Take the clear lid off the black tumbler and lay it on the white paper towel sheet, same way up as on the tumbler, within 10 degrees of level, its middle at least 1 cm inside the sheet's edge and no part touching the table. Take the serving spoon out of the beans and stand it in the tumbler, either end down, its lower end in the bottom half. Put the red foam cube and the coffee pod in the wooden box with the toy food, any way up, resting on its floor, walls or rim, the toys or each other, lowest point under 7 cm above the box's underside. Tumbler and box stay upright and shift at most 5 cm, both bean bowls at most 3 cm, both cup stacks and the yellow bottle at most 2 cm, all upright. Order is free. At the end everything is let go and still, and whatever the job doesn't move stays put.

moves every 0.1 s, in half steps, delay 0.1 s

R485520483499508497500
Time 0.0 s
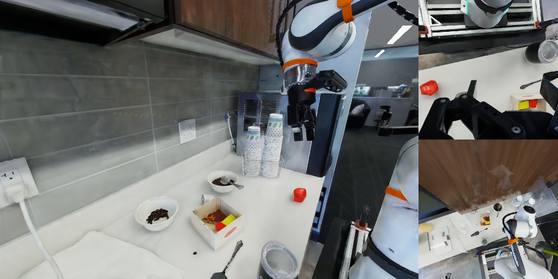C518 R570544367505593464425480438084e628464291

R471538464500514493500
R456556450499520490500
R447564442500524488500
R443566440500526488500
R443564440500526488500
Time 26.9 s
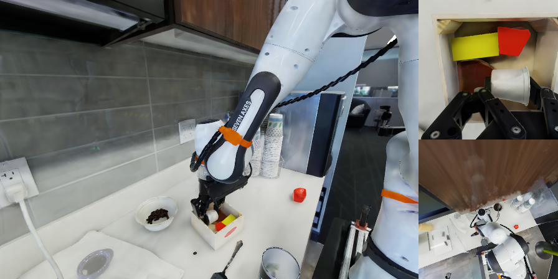C518 R497614369500600500422500437054e570464332

R501420498500500500506
R522402502500512500500
R546396506500526500500
R576414511500536500500
R600436512498538499500
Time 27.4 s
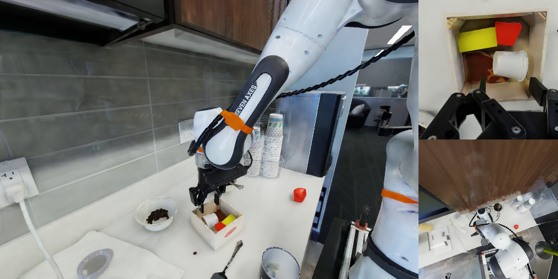C518 R498602372500600501417500444060e576461329

R611454509497538501500
R614468511497538501500
R615474510497538501500
R612476510497538501500
R611480512499538502500
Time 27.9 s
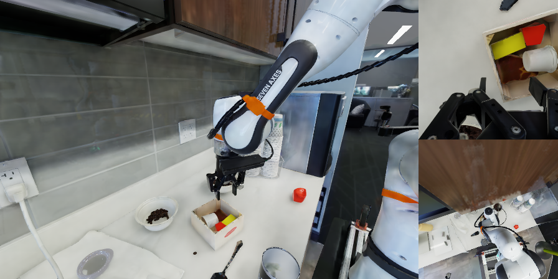C518 R515597377501600500406501466060e588457324

R612484515499538502500
R609486515499538502500
R610490518499538502500
R607494519502538501500
R604496519502536501500
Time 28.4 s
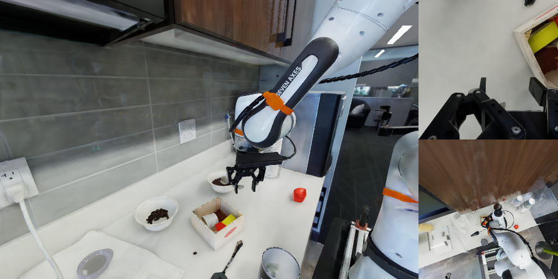C518 R531597383501600499401501488060e596456321

R604498519502536501500
R601500520501536503500
R599502521502536504500
R597502522502538504500
R597504522503538502500
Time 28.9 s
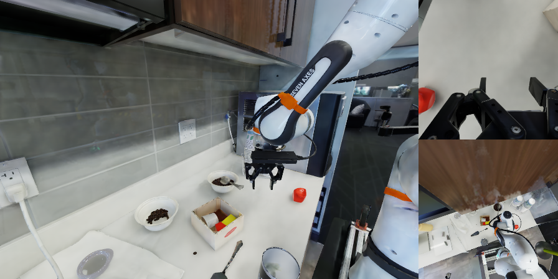C518 R549598389501600498401502511060e602456319

R593504522503536502500
R593506522503536502500
R593508522505536503500
R591508521505536503500
R592510519502538504500
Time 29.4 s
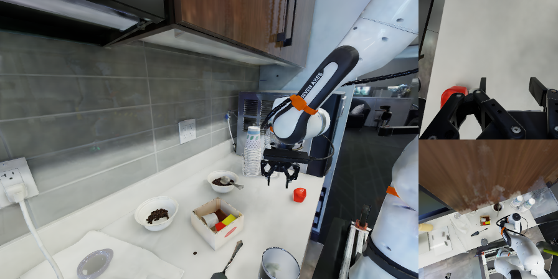C518 R566600396501600499406502535060e604456319

R592510519502538504500
R589512521503536502500
R562510514502526501500
R553512510502522501500
R545512508502520501500
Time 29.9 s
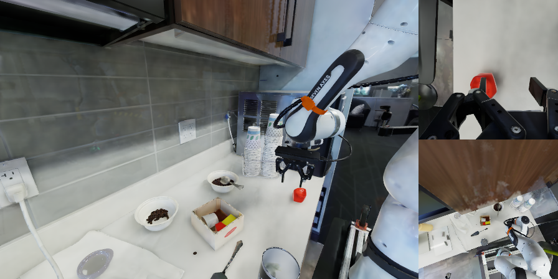C518 R582601401500600499416500554060e606456319

R544512509502520501500
R543512511500518500500
R537510509500514500500
R530508509500512500500
R524506511503510499500
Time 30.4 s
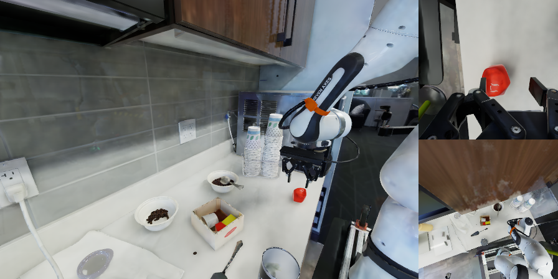C518 R590603403500600499423500564060e606456321

R522506510503510499500
R519506507502508501500
R519506507500506500500
R521506509500508500500
R516504508
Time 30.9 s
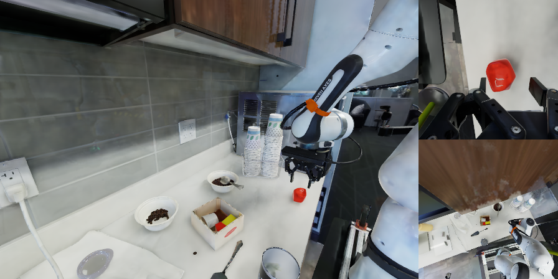C518 R593604404500600499426500567060e606456323

R511504505
R508502503
R504502500
R504502500
R504502500
hold
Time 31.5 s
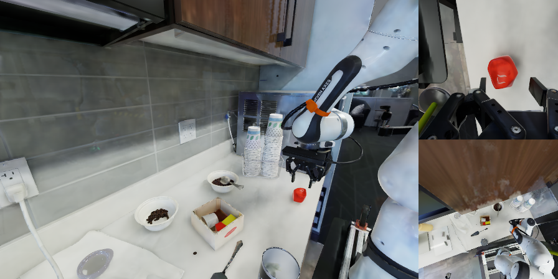C518 R594604405500600499427501568060e606456323

hold
hold
hold
R497500498
R497500498
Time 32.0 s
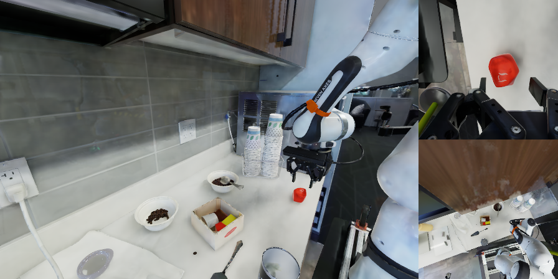C518 R594604405500600500427500569060e606456324

R497500498
hold
hold
hold
hold
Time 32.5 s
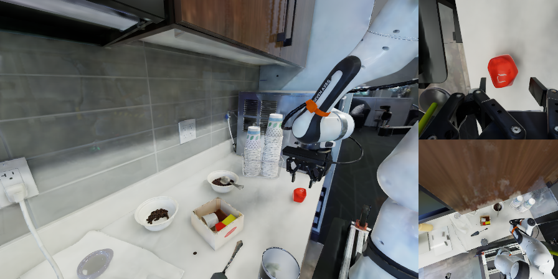C518 R594604405500600500428500569060e605456324

R501522498500498500524
R501538498500498500524
R501550498500498500522
R501542498498498499513
R499540502
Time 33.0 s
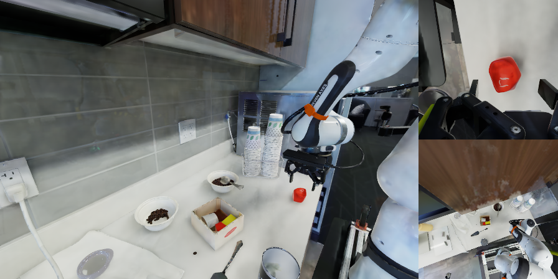C518 R594608404499600500428499569082e604456328

R496534502
R494530506
R494526506
R494524506
R495522508
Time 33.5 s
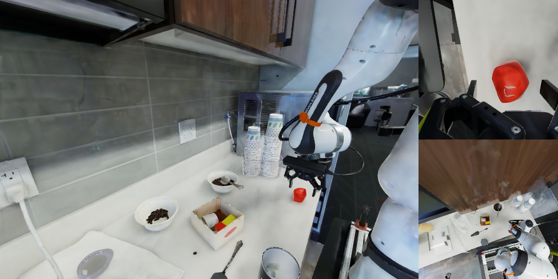C518 R595614404500600500428500569084e600458334

R495520508
R495518508
R494512510
R494506510
R494502513
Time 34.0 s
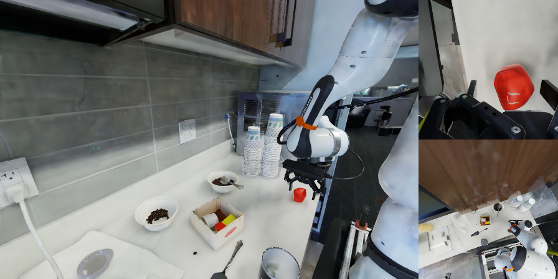C518 R595618403500600499428500569084e598459338

R494500513
R494500513
R494500510
R495500508
R497500505
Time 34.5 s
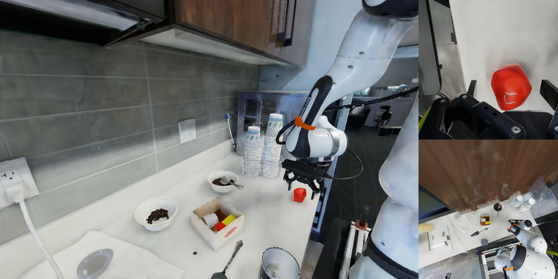C518 R594618404500600500427500569084e598459339

hold
hold
R504500498
R504500498
hold
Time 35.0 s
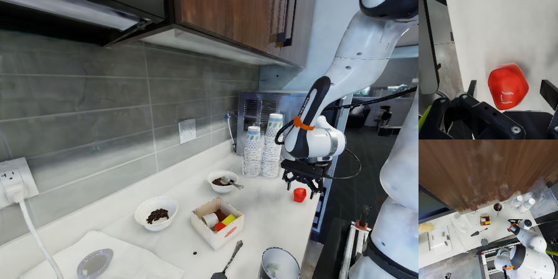C518 R594618405500600500427500568084e597459340

hold
hold
hold
R499500497500500500460
R499500497500500500460
R499500497500500500460
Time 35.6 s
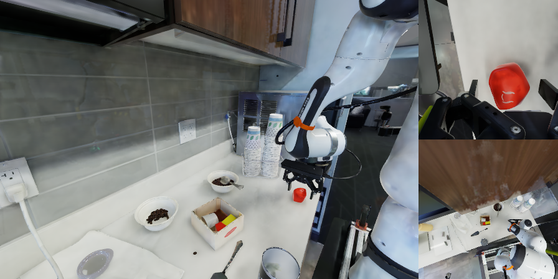C518 R594618405500600500427500569077e597459340

R499502497500500500460
R499502497500500500460
R499502497500500500460
R501502498500500500460
R501504498500500500460
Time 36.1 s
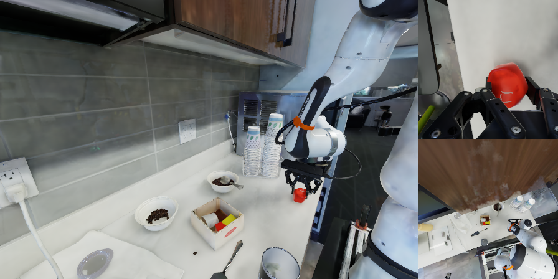C518 R594618405500600500427500568046e597459340

R501490498500500500460
R501478498
R485456493
R469432489502502501490
R443424482502506501490
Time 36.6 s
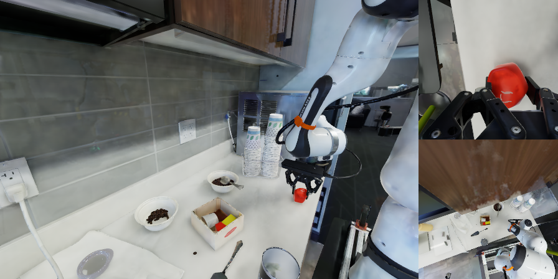C518 R593616404501600498426502567046e598459336

R425422476503508502490
R413434465504508500490
R409446460504506500490
R411454457504506500490
R414458459504506498490
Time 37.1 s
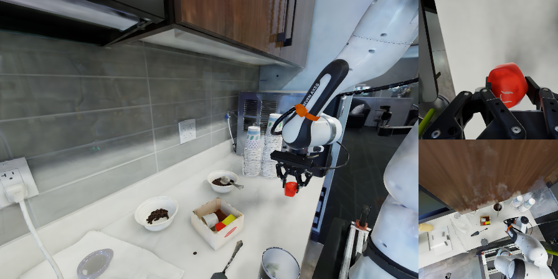C518 R580607400499600498427501569046e602456326

R414458459504508498490
R416458460504508498490
R416458460503508499490
R416458460503510499490
R415458462504510500490
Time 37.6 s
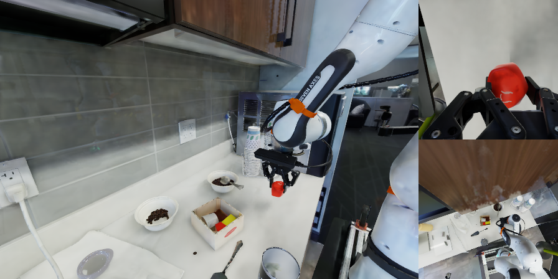C518 R563602393500600498428501569046e602456319

R413460465504510500490
R410460466503510499490
R412462467503510499490
R409466468503510499490
R408470469503510499490
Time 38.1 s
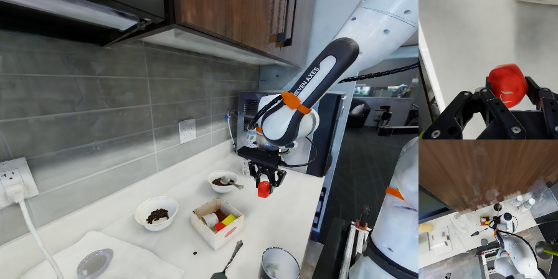C518 R547597386500600499429500571046e602456315

R408472469501510498490
R408476469501512498490
R407482471501512498490
R404488472501510498490
R403494473499510497490
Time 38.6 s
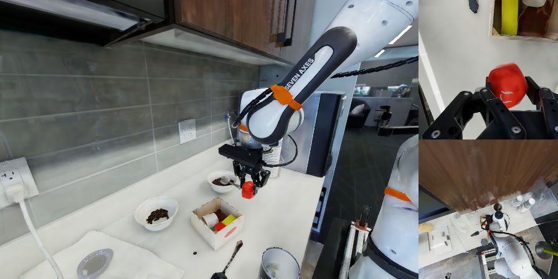C518 R529592378499600500431499573046e599456315

R401498472499510497490
R401508472499512497490
R401516472498512499490
R419532479498512499490
R434544488498510499490
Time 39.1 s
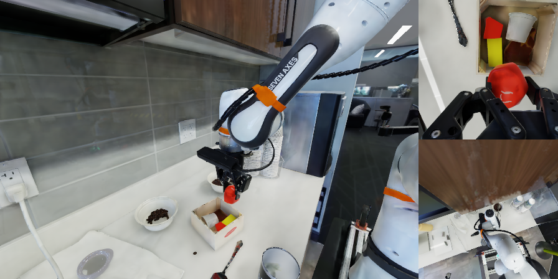C518 R514593372500600500433500574046e592456319

R455554500500510500490
R470556507503508499490
R479552510504508500490
R484542511504506500490
R484534511506504502490
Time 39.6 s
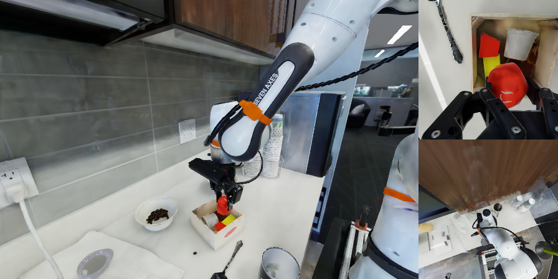C518 R509603370500600497435502576046e583458326

R485526512506504502490
R485520512506504502490
R485518512506504502490
R487518513506504502490
R487518513506504502490
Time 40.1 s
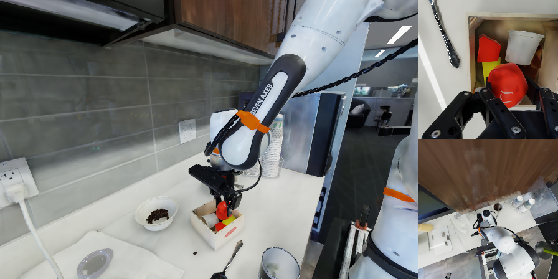C518 R509608370500600498435502576046e580460329

R488514511504504500490
R488508511504504500490
R487502513506504502490
R489500514506504502490
R490500512506504502490
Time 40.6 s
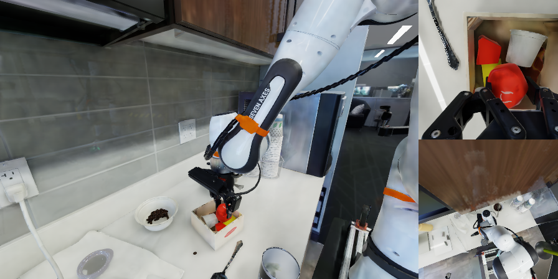C518 R509609370500600498435502576046e578460330

R491500511
R495502508
R497500505
hold
hold
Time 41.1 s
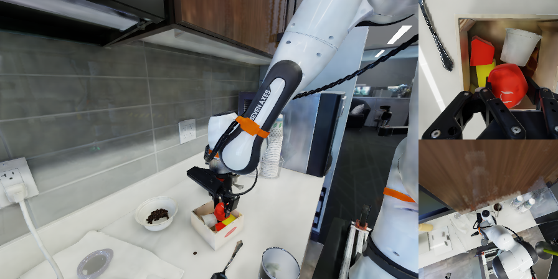C518 R507609371500600500436500577046e578461331

hold
hold
hold
hold
R501500498500500500516
R501498498500500500516
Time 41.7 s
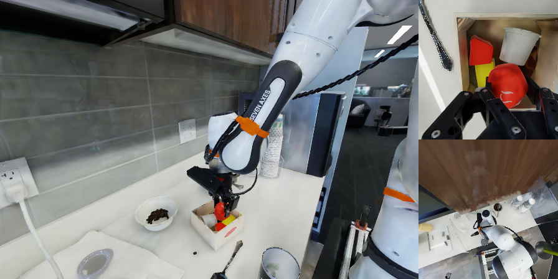C518 R507609371500600500436500577046e578461331

R501498498500500500516
R501498498500500500510
R501458498
R503420499
R503396499495484497500
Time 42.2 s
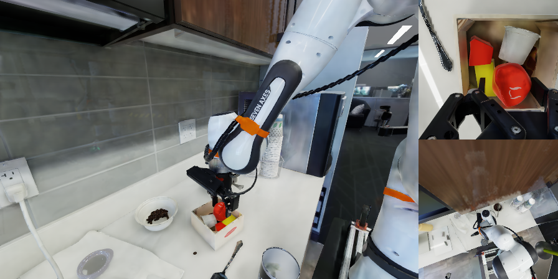C518 R507608372500600500436500577062e579460330

R507382497487470494500
R508384495483456494500
R509394497478450493500
R511404505477446492500
R510412514477446492500
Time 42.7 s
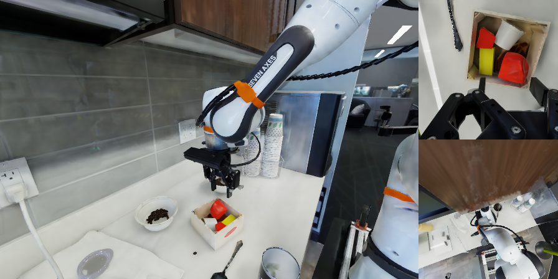C518 R507590373505600496422507563062e587457323

R513422528475444491500
R516430539476444489500
R521442549477444488500
R525456561478444486500
R529478566479442484500
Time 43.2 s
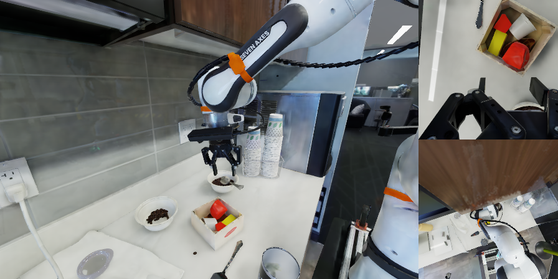C518 R511576380515598489408518534062e588457324

R529494569480442483500
R531514567481442481500
R530524564484442480500
R528538556484442480500
R527544551484442480500
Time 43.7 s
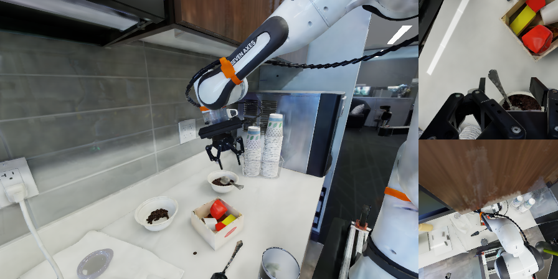C518 R518577393530595490405530500062e582460331

R520550539487444480500
R515550529489450481500
R509542520489458484500
R501536510491464487500
R494530506494468491500
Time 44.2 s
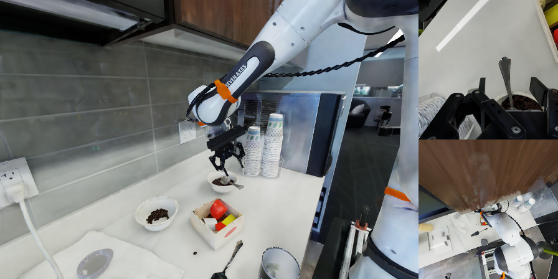C518 R523586400543590496413541473062e576463338

R492524502494472494500
R490522501494476494500
R493520500493478496500
R493520500495480497500
R493518500495480497500
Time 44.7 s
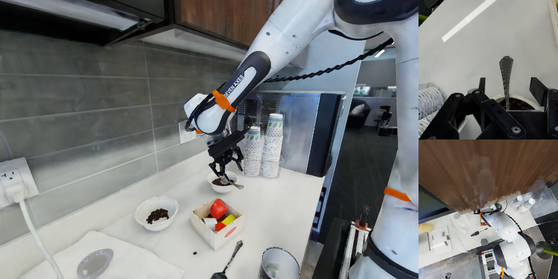C518 R523591400548588501419544461062e573465340

R493516500495482497500
R494514498495484497500
R495508497496488500500
R495506497496490500500
R495502497496492500500
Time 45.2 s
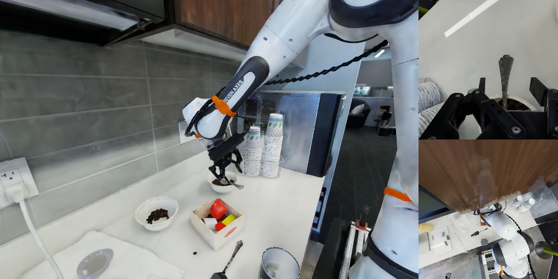C518 R523593401549587503422546457062e571466341

R495502497496492500500
R495502497496492500500
R495502497496492500500
R495502497496494500500
hold
hold
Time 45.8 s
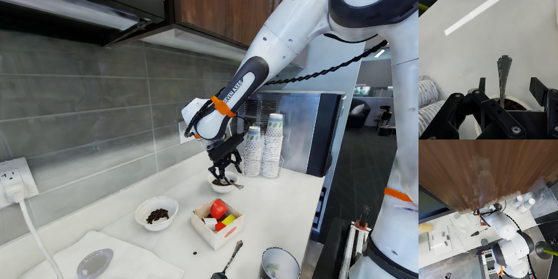C518 R523593400549587503424545454062e571466341

hold
hold
hold
hold
hold
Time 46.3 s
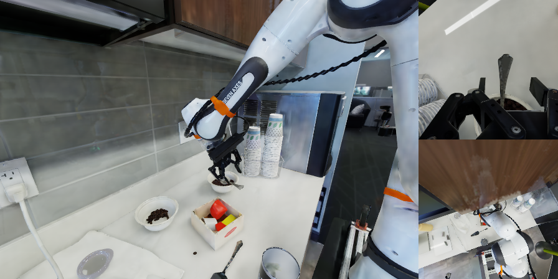C518 R523593401549587503424545453062e570467341

R498500496
R499500497
R509520497
R518536497
R524548496
R521540497
R523536498
R521528497
R522526500
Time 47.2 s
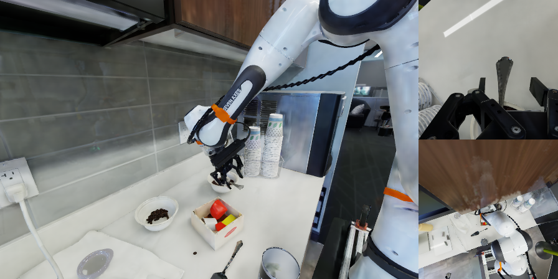C518 R525600401550587501424544453062e569468343

R522524500
R522522500
R521520501
R521520501
R521518501506498502500
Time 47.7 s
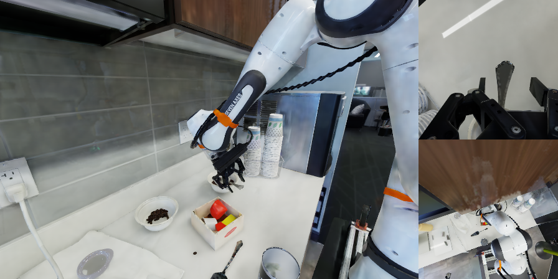C518 R527604400549587501423544453062e568469344

R519514503506498502500
R517508504507498500500
R514504504506498499500
R512502503506500499500
R512502503
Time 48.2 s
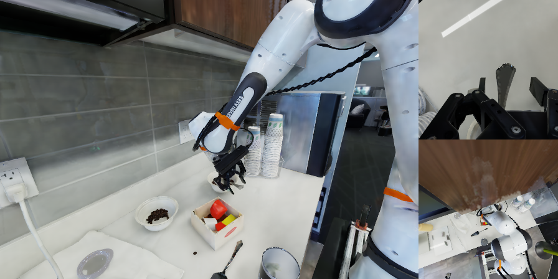C518 R528606400549587501423543453062e568469345

R512502503
R511502502
R507502500
R504498498
R501496498
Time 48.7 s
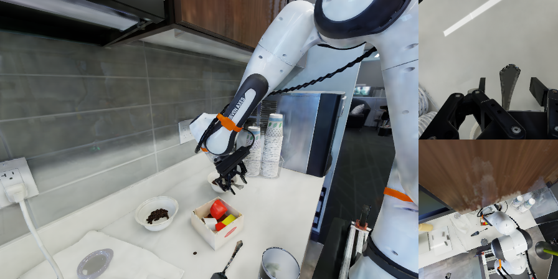C518 R529606401550587503424545454062e568469345

R499494497
R499494497
R501494498
R501496498
hold
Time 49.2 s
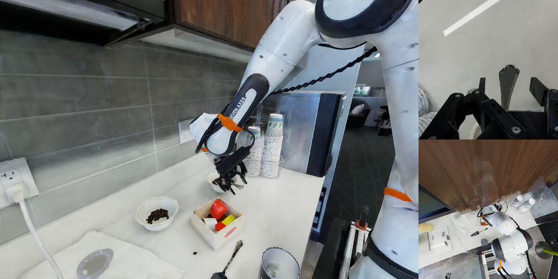C518 R529606401549587503424545454062e569469345

hold
hold
hold
hold
R500500500500500500460
R500502500500500500460
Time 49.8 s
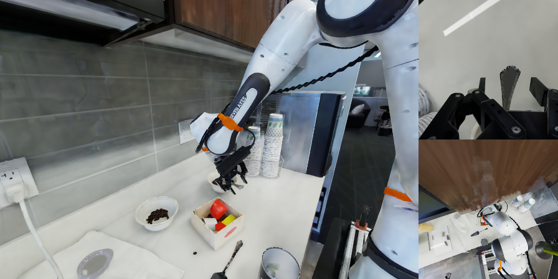C518 R529606400549587503424545454060e569468344

R500502500500500500460
R500502500500500500460
R500502500500500500460
R501502503500500500469
R502504501500500500478
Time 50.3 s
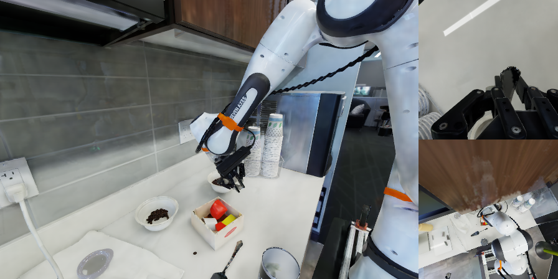C518 R529606400549587503424545454022e570468344

R502504501500500500478
R499472502500500500478
R499442502
R504416491494498498490
R511400476487496494490
R517402451479494491490
R519412434473494490490
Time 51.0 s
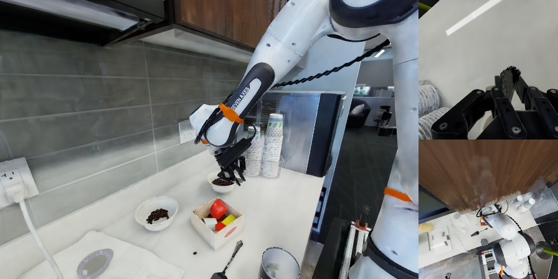C518 R531594399551586503425546453022e573465340

R523416408467492488490
R527418387463492488490
R527426384463492488490
R526434386466492490490
R523440394469492489490
